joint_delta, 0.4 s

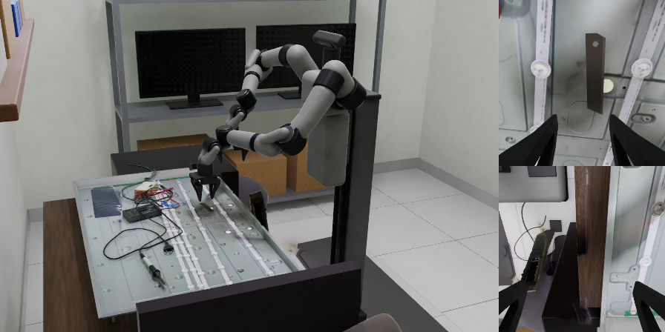R joints -53 73 -75 -141 -7 59 -57, 300 -190 162, -1 -1 -100, 100 -3 -1, 89. L joints -41 8 -63 -88 -40 72 -80, 456 -21 92, 1 0 -100, -99 -14 -2, 44. Camera 912 1701 859, -32 -88 -34, -94 34 0

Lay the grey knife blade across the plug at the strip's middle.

L501465474509522556523501
